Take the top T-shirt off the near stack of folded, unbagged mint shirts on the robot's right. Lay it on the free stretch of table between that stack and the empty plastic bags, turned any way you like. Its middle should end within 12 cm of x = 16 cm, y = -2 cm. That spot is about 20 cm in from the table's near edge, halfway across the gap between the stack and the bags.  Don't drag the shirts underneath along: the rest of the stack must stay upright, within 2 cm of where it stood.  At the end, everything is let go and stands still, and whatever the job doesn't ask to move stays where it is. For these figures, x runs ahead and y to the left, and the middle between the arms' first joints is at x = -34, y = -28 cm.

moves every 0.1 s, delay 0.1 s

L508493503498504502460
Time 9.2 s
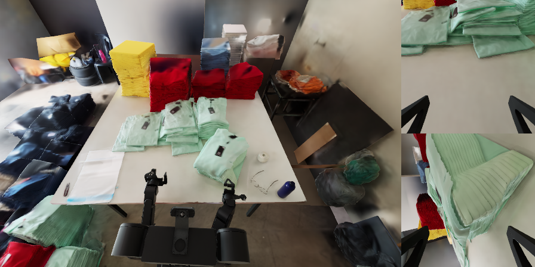C548 R550754366507537592498593463099e528780269 L431756390503538593600502496099e415778281

L513488506495508504460
L522477512495513506460
L523470514496514508480
L527472515495515508500
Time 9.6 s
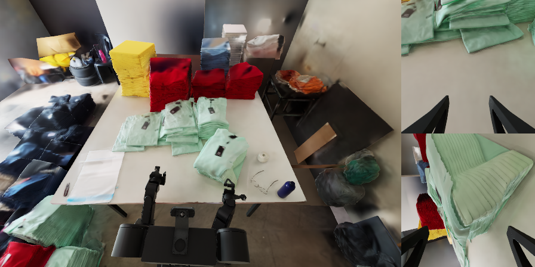C548 R550754366507537592498593463099e528780269 L440752391515549586598507479045e413776290

L529477514494515508500
L529481515494514508500
L529485516493514508500
L530490516492514508500
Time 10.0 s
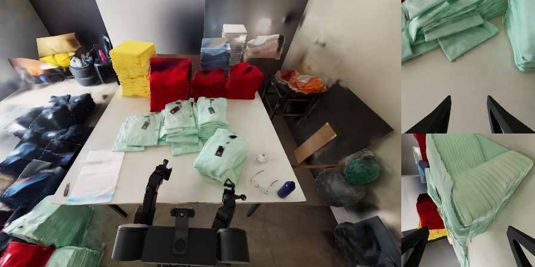C548 R550754366507537592498593463099e528780269 L454744394528558576589514457045e410770309

L529490517492514508500e486472547
L530492517492514507500e484468547
L526494518492513510500
L528497518491513509500
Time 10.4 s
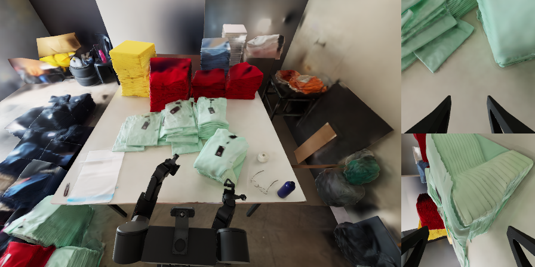C548 R550754366507537592498593463099e528780269 L467740398536569562576517437045e408759327

L532497518491514507500e485453547
L529499518492514509500e485448546
L521501521492512511500
L527503519491512510500
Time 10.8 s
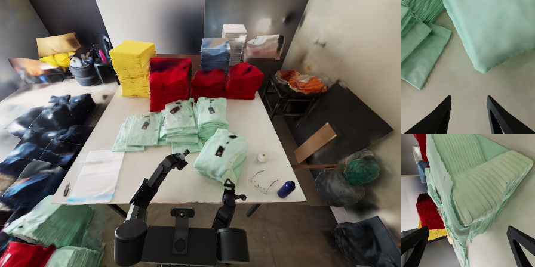C548 R550754366507537592498593463099e528780269 L481738402541579545557516419045e406743343

L532503518490512508500e515457536
L538503517492513507500e521457535
L536503519493512507500
L522505513494506505500
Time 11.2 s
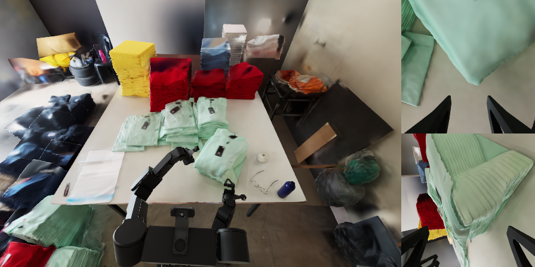C548 R550754366507537592498593463099e528780269 L494739407540587528538512408045e411729355

L522508513497500502500e515478515
L522509512e511478513
L519509513500499503500
L518505511
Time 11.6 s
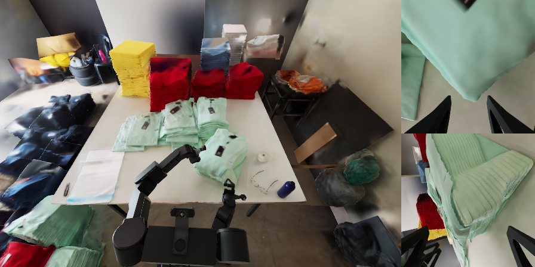C548 R550754366507537592498593463099e528780269 L502742410539589526536511408045e418721360

L519505507e513483509
L514505506e508480509
L506503507
L504504507
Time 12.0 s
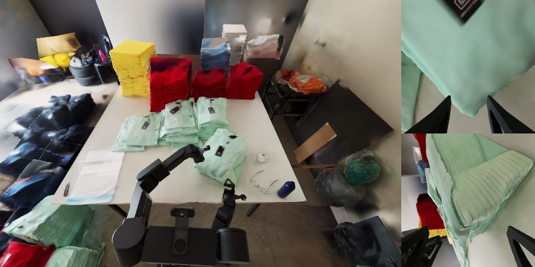C548 R550754366507537592498593463099e528780269 L508743411539589525536510407045e421717362

L506506505
L509505504e507487505
L510505504e507485506
L505503505
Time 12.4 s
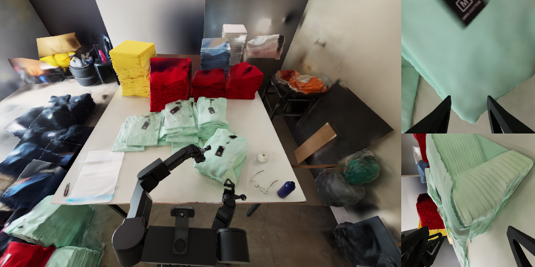C548 R550754366507537592498593463099e528780269 L511746411539589524535509407045e422715363

L502500506
L503500503
L503499502
L503499502
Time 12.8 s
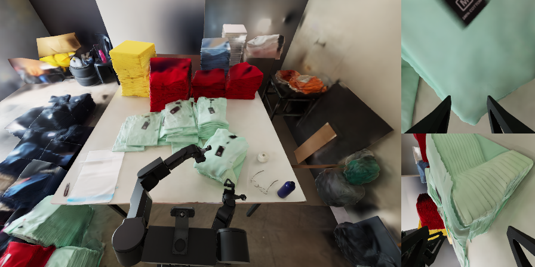C548 R550754366507537592498593463099e528780269 L510747412539589524536510407045e423713364

L503499502
L503499502
L502498502
L500498502
hold
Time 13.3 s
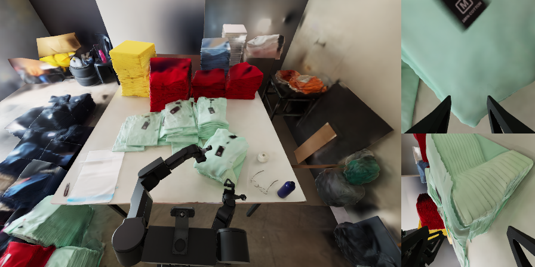C548 R550754366507537592498593463099e528780269 L511746413539589525537510407045e424713364

hold
hold
L499506504
L499513508499499501500
L497518510
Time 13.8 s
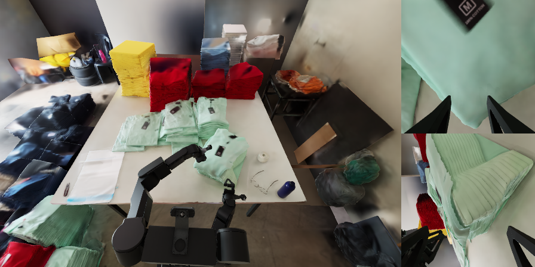C548 R550754366507537592498593463099e528780269 L511748415538589526538510408045e424713364

L498518510499498501500
L499520505
L499523501
L500521497
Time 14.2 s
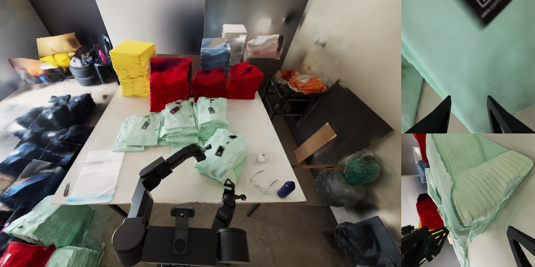C548 R550754366507537592498593463099e528780269 L511752419537589528539512409045e426713364

L500520495
L501513496498500500460
L501509497499500500460
L502507497499501499469
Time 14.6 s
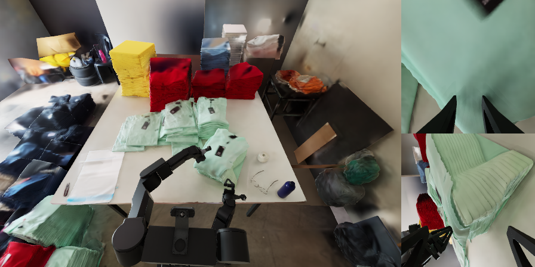C548 R550754366507537592498593463099e528780269 L511756418537589527540511409011e426715364

L501507496499501500490e499499500
L500507496498500500492e499499500
L499506496498500500492
L498500498499500500492
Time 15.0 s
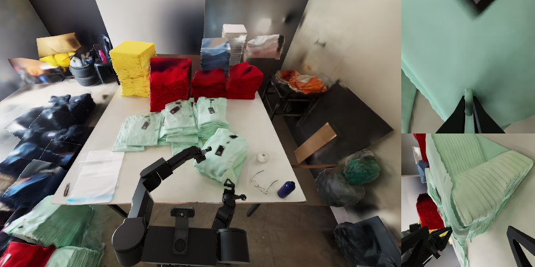C548 R550754366507537592498593463099e528780269 L511757418537589527539512409009e426714364

L499496498
L499486498
L498477500
L499468501
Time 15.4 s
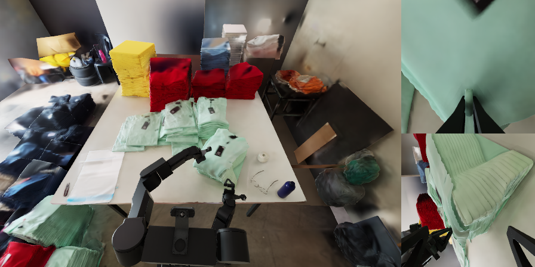C548 R550754366507537592498593463099e528780269 L510756416535590524538510408009e426713364

L501459503
L501469503
L500483502
L499494501
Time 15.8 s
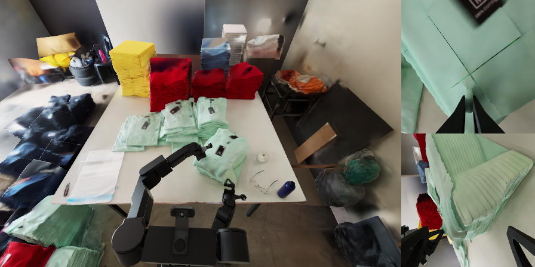C548 R550754366507537592498593463099e528780269 L511747417536590526538511408009e426709365

L499494501
L499495501
L499496501
L498496501
L498496501
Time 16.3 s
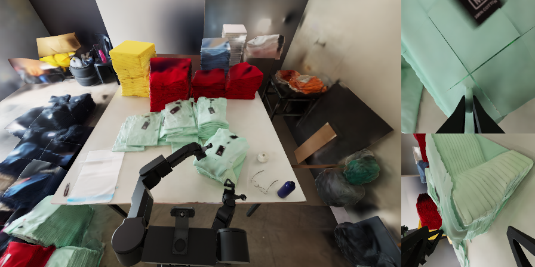C548 R550754366507537592498593463099e528780269 L511747417536590525538510408009e426709365

L498497501
L497498501
L498499501
L498499501
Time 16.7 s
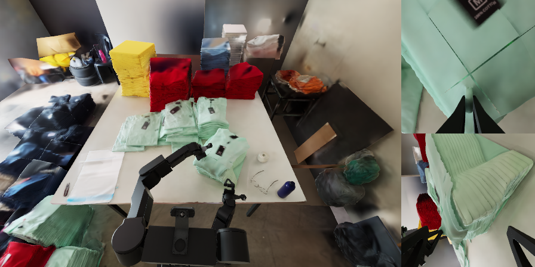C548 R550754366507537592498593463099e528780269 L511746417537589525538510408009e426709365

hold
hold
hold
L492488500501502500492
L484478500502504501492
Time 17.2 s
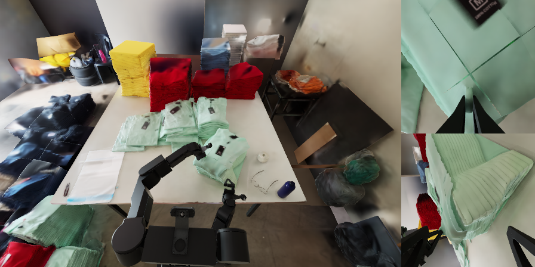C548 R550754366507537592498593463099e528780269 L510745416537590525538510408009e423708365

L472474501504505502492
L467477500504506502492
L466483498504508502492e468480494
L480491499503504501492e480482497
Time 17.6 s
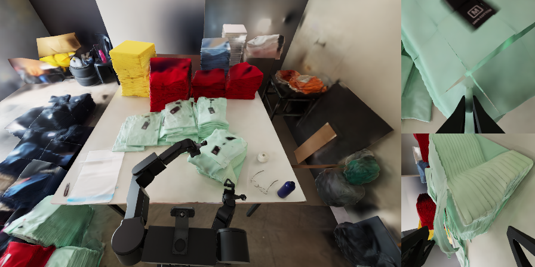C548 R550754366507537592498593463099e528780269 L499736417539588525530514405009e415703364

L476495500504504504492
L474501494503508504492
L464502494503508504492
L473502499502504503492
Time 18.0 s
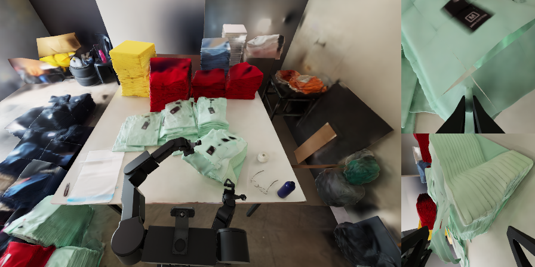C548 R550754366507537592498593463099e528780269 L488733417538588527521520404009e406699362

L475502499503504503492
L476504496504508503492e481491491
L464506496504508505492e475491488
L468506501503502505492
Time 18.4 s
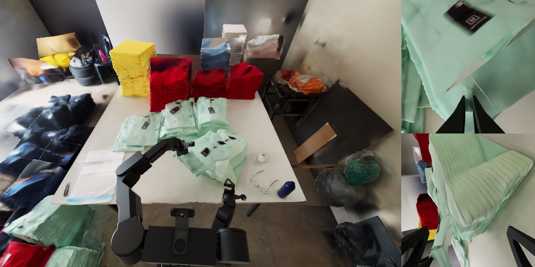C548 R550754366507537592498593463099e528780269 L477733416539588528511525404009e397697359

L473508500503503504492
L475510495503508504492
L467512495503508504492
L471511500502502504492
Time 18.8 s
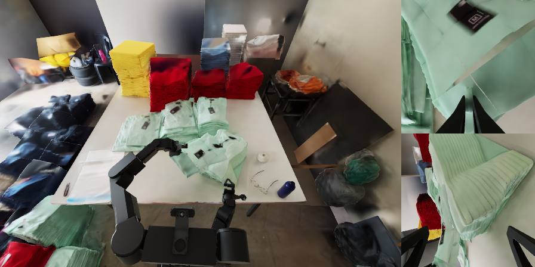C548 R550754366507537592498593463099e528780269 L466734416538587530502532405009e390695355

L473513498501502504492
L474516495501507504492
L465518496501507504492
L471515499500502504492
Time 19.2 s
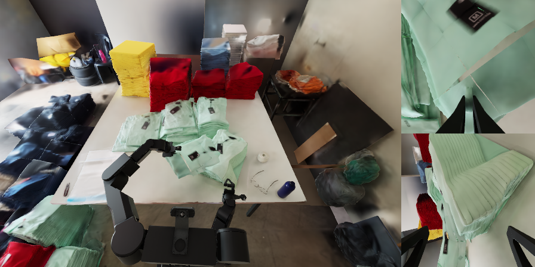C548 R550754366507537592498593463099e528780269 L455736416537588531492536407009e384694351

L474517499500502503492
L474519498501506503492
L464522497499505504492
L470518499498501503492
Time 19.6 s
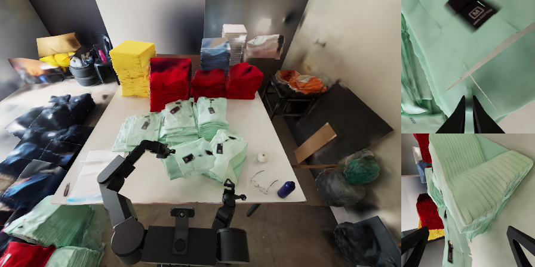C548 R550754366507537592498593463099e528780269 L445741415535589530483538409009e379695348

L474516500499501502492e493510493
L474520498499506503492
L467525496498506503492
L475519498498501502492
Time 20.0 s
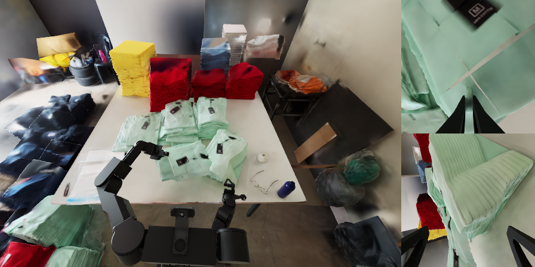C548 R550754366507537592498593463099e528780269 L435746416533590529474538411009e376697345

L476517497497501502492
L475521497497506503492e496493497
L470525496496506503492e496488497
L476520496497503505492
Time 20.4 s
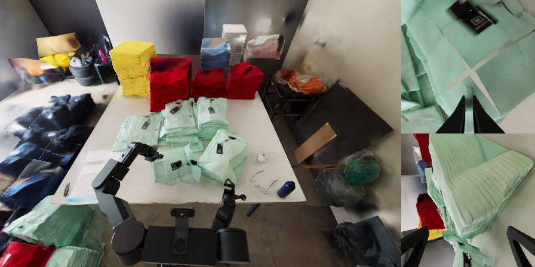C548 R550754366507537592498593463099e528780269 L425753415533591523467534412009e374697343

L476517498497502504492
L475522497496506504492
L467529496494506506492
L475521496496502505492
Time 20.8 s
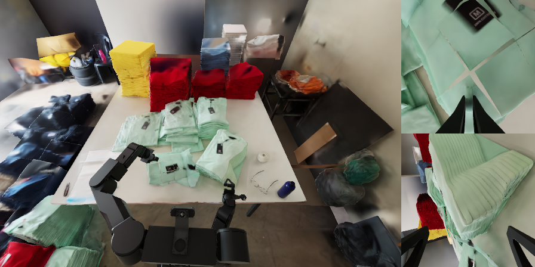C548 R550754366507537592498593463099e528780269 L417759415532593518459531414009e374693343

L474522496495500504492
L474526496494502502492e506494506
L465534496492501505492
L476523497495500504492
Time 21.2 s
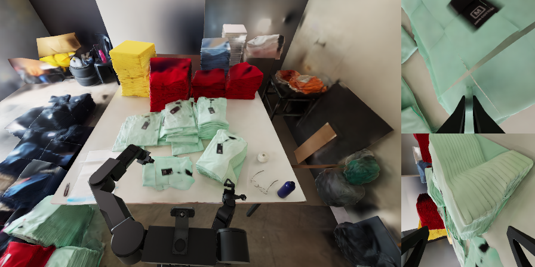C548 R550754366507537592498593463099e528780269 L407767413530595511456525414009e375691344

L480523499495498503492
L485526499494500501492
L480532498492500503492
L483528498493499503492
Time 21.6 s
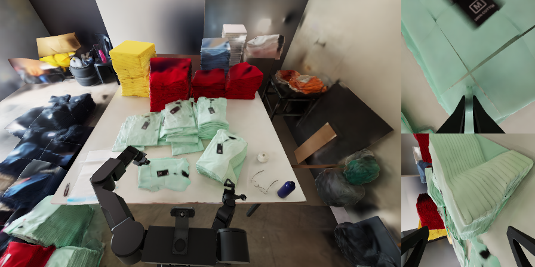C548 R550754366507537592498593463099e528780269 L399773414530595507456520412009e377691346

L488527497494499503492
L493525497495501503492
L495522497495501503492
L496520496495500502492
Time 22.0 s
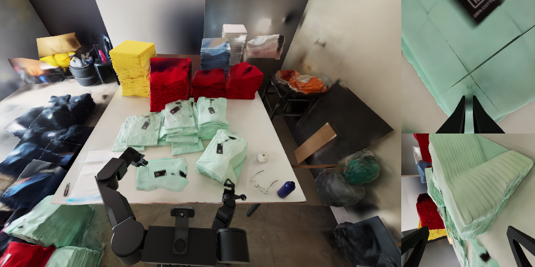C548 R550754366507537592498593463099e528780269 L395778414529596503457516411009e381693349

L497518497496500502492
L497516497497501503492
L498516497497501503492
L499516497497501502492
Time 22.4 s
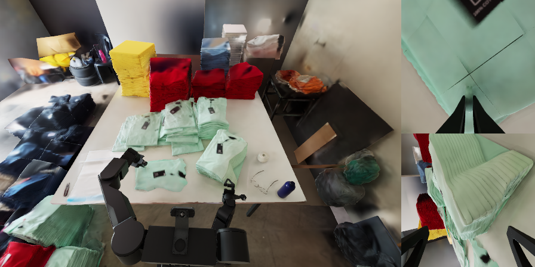C548 R550754366507537592498593463099e528780269 L393781414529596502458514411009e383695351

L499517496498501502492
L500515496498501502492
L501512496498501502492
L501510497498501502492
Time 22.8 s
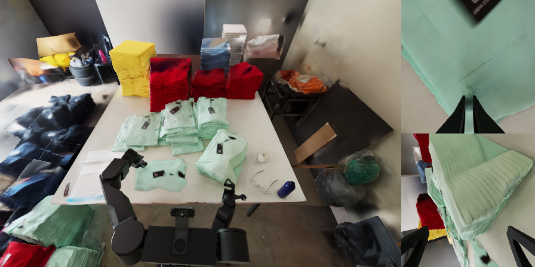C548 R550754366507537592498593463099e528780269 L392783414529596501458514411009e384696351

L502509497498501502492
L502509497498501502492
L502509497498501502492
L502508497
L503505498
